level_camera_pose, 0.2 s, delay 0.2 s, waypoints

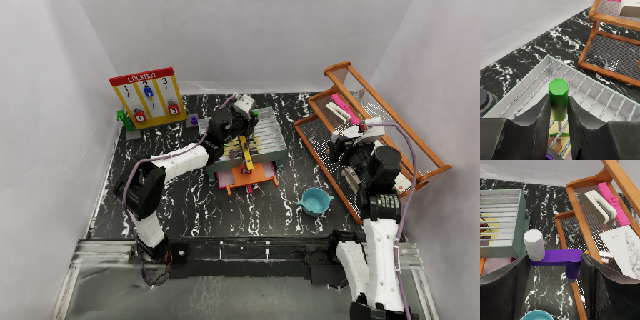R 291 660 459, -17 16 97, 98 1 17, 57. L 37 739 620, 65 13 75, 75 2 -66, 18. Camera 962, -2 86 52, 100 2 0
R573665365483516597598501517057 L509685405565513575575502434018

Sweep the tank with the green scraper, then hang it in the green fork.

R573665365483515597599501517016 L508679406532505595595500468000
